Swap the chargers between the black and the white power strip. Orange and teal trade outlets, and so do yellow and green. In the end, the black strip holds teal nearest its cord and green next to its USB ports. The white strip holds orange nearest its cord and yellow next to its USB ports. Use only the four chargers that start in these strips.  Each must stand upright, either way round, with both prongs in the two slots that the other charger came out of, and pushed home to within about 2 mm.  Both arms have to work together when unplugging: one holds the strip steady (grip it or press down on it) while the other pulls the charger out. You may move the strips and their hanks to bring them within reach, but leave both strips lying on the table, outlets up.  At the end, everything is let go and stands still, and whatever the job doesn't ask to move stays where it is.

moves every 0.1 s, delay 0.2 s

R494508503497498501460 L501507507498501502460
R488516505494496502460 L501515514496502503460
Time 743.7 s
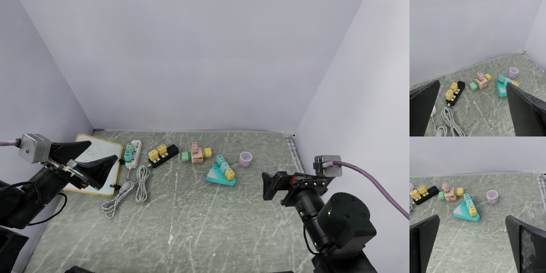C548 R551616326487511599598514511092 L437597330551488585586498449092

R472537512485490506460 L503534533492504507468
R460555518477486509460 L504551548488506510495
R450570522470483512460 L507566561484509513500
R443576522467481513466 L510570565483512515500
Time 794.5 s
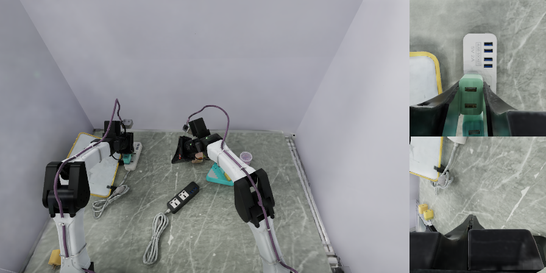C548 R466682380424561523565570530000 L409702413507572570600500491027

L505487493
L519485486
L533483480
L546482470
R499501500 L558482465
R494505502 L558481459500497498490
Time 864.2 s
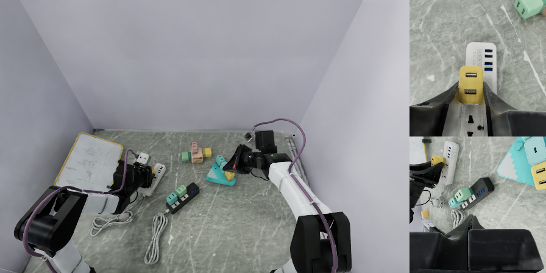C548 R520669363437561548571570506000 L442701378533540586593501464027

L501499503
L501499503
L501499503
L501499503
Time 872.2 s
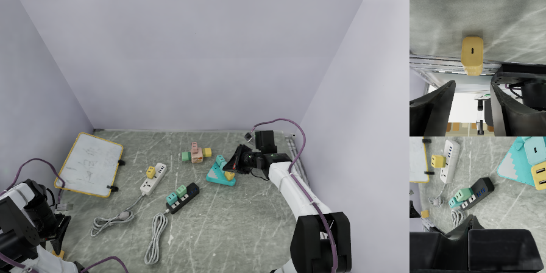C548 R520669363437561548571570506000 L368701295506593465599498510048

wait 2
L501503499
L501506498
L500513497500499500500
L499519498
L497523500
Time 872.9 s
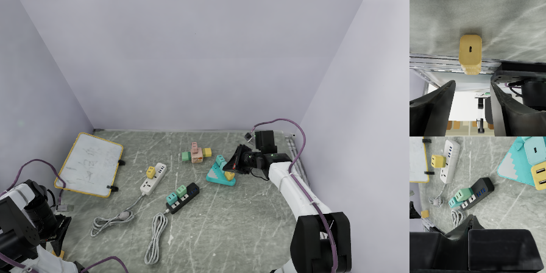C548 R520669363437561548571570506000 L369702293507593463599497510048

L495525502503499502500
L494522505503499503500
L493520506504499503500
L494516507504500503500
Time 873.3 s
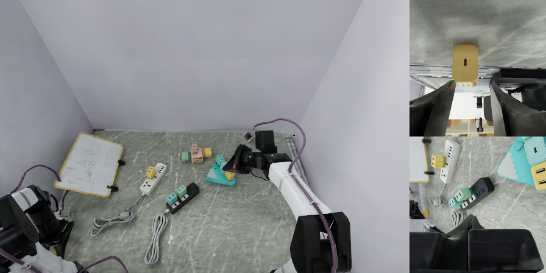C548 R520669363437561548571570506000 L370708291509592461599495512048

L495512507503500503500
L495508506503500502500
L495505506503500502500
L496504505503500502500
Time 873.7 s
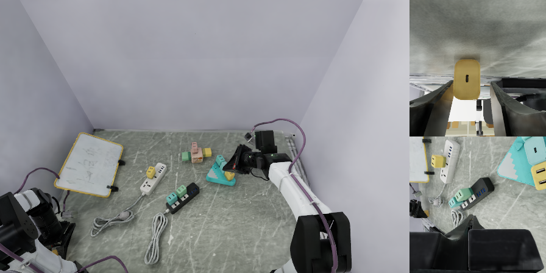C548 R520669363437561548571570506000 L369712291508592462599496512048

L497503505502500502500
L497503504502500502500
L497503504
L497503504
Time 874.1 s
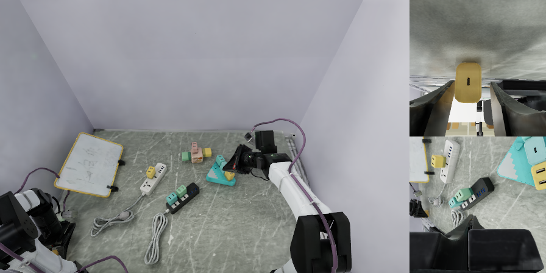C548 R520669363437561548571570506000 L369712292508592463599496511048

L497502504
L497502504
L497502504
L497502504
L497502504
L498502503
L498502503
L499501502
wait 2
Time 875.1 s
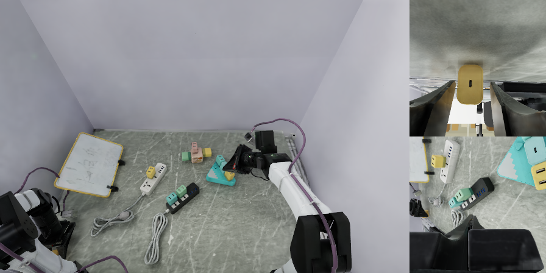C548 R520669363437561548571570506000 L369712293507593464599497511048

hold
L500501501501500500460
L500501501501500500460
L500501501501500500464
L499501501501500501474
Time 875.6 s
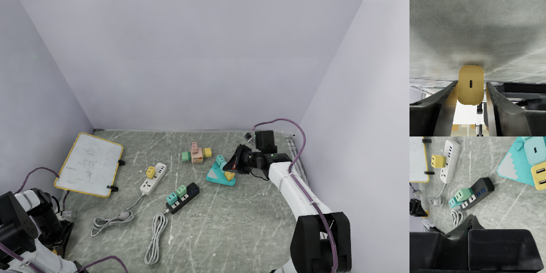C548 R520669363437561548571570506000 L368712293507593464599497511028

L502491499499500499474
L505482496498500498474
L510465498500500498490
L514450502503501498490
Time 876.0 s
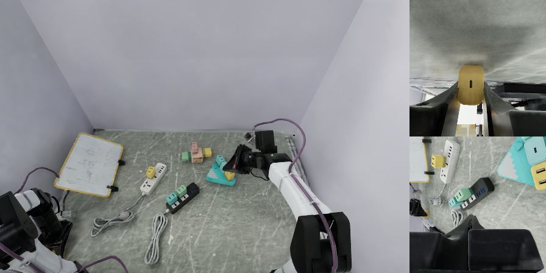C548 R520669363437561548571570506000 L369712292507593463599497511028

L530439514511502499490
L548437522517503498490
L570441528522504495490
L582444529525504493490
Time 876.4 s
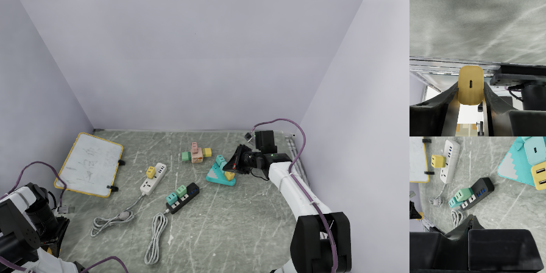C548 R520669363437561548571570506000 L373699295503595470600498507028

L584449533527502491490
L584451537528501491490
L573462556535501490490
L564471575542501489490
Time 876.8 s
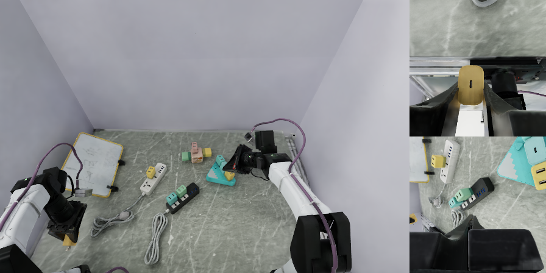C548 R520669363437561548571570506000 L396683305504600496600496492028

L553481585545502488490
L547484594548504488490
L544485595550506488490
L545484595551509488490
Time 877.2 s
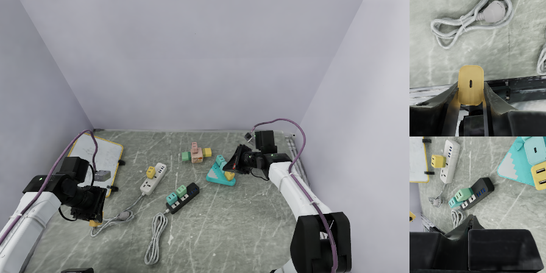C548 R520669363437561548571570506000 L412679322512595528598493483028

L545479597553510488490
L546472600556512488490
L546467599556512488490
L545465597555513488490
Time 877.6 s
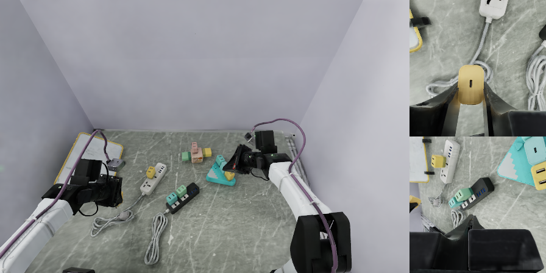C548 R520669363437561548571570506000 L423683342523578558596494471028

L539468583548511490490
L533470569543510491490
L525475549535508493490
L519480534528507494490
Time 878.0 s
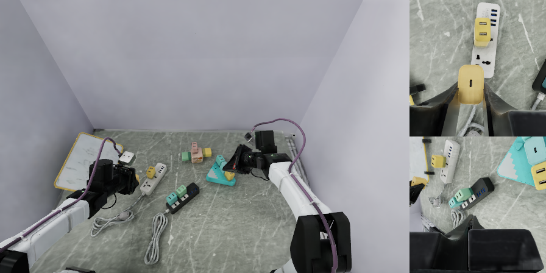C548 R520669363437561548571570506000 L432688362532555577593497463028

L515483523523506495490
L514488518519505496490
L512487515517505496490
L512484514515504496490
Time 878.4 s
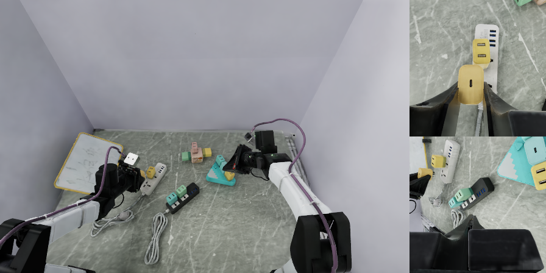C548 R520669363437561548571570506000 L434692367535546582592499461028

L511484510511504497490
L510487506507504498490
L510486505506504498490
L510486505506504498490
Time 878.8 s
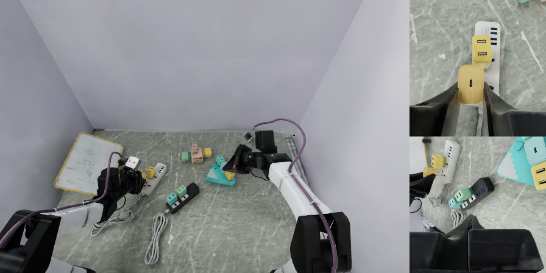C548 R520669363437561548571570506000 L435696368535544583592500461028

L510486505506504498490
L510486505506504498490
L510485505506504498490
L509486505506504498490
L508486506506504498490
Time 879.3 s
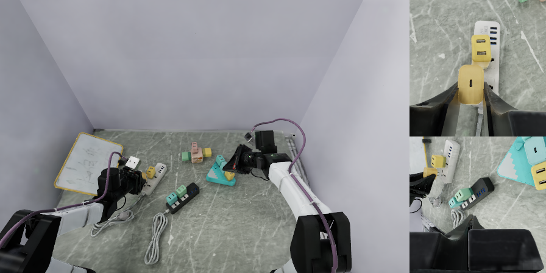C548 R520669363437561548571570506000 L435696367535544582592499461028

L508486506506503498490
L507486506506503498490
L507486506506503498490
L507486506506503498490
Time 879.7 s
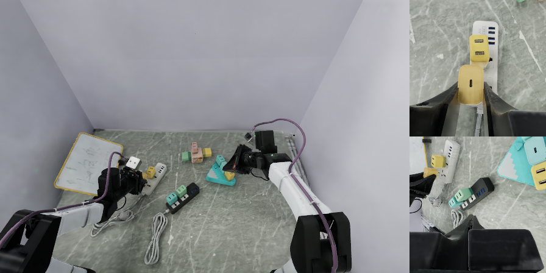C548 R520669363437561548571570506000 L435696367536544582592499460028

L507486506506503498490
L507486506506503498490
L507486506506503498490
L506486506506503498490
L505487506506502498490
L503489505505501499490
L502492504503500499490
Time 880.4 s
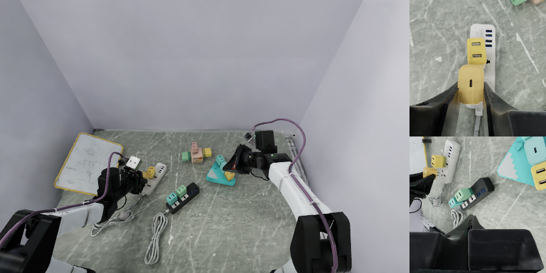C548 R520669363437561548571570506000 L437695368539542582591499458028

L502494503
L501494502
L501494503
L500494503
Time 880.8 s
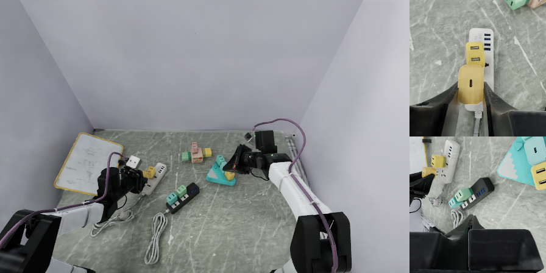C548 R520669363437561548571570506000 L437694368539540583591499458028

L500495503
L500494503
L500494503
L500496502
L501497502
L501501502500500500490
L501504501
L500508500498500501490
L500510500
L500510500498500501490
L500511500497500500490
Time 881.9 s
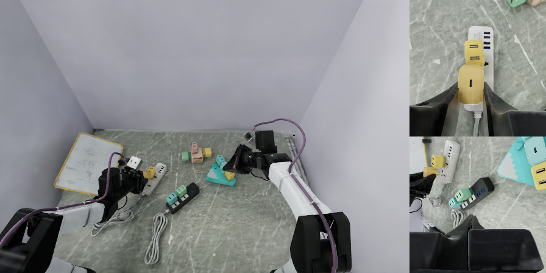C548 R520669363437561548571570506000 L437696368539542582590499457028

L500510499
L500509499497500500490
L499510498497500501490
L499513495495500501490
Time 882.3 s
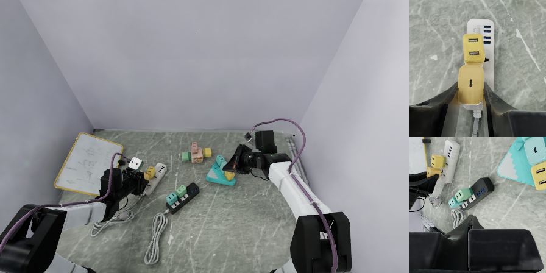C548 R520669363437561548571570506000 L437699368539544581590498457028

L496527485490499502490
L494541474484499503490
L491557459477499505490
L488573445469499506490
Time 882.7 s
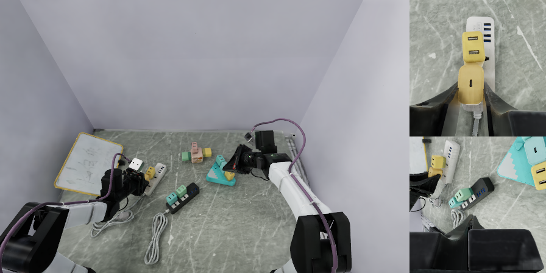C548 R520669363437561548571570506000 L437701367539546580590498457028

L485589427461499508490
L481603410452499510490
L478613394445499511490
L476620378439498512490
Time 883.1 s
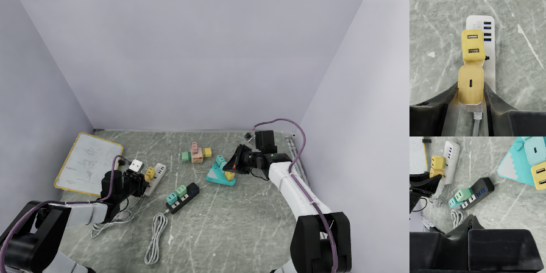C548 R520669363437561548571570506000 L437702367539545581590499457028

L475619376438498512490
L474620372436497512490
L480600399447498509490
L485580425459498506490
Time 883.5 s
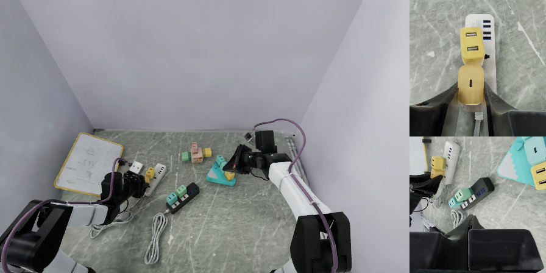C548 R520669363437561548571570506000 L437702367540543581590501456028

L492543460479498502490
L499506495498499499490
L500498502502499498490
L502490509505499497490
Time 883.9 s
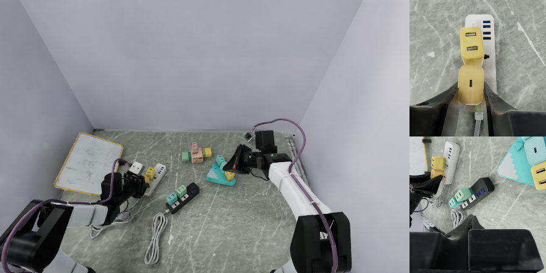C548 R520669363437561548571570506000 L437702366540542581590501456028

L502494507503499497490
L501498505501499497490
L501498503
L501498503
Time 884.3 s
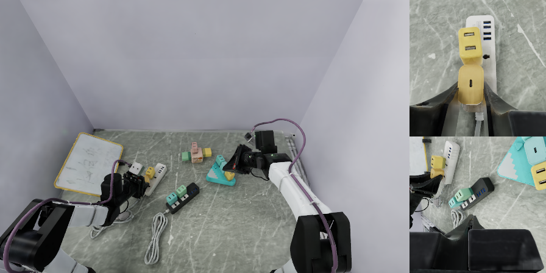C548 R520669363437561548571570506000 L437702367540541582590502456028

L501498503
L501498503
L501498503
L501498503
L501498503
L501498503
L500498503
L500498502
L500498502
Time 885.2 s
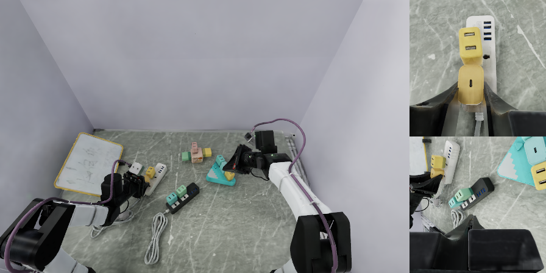C548 R520669363437561548571570506000 L437702367540540582590501456028

L500498502
L500498502
L500498502
L500498502
L500498502
L500498502
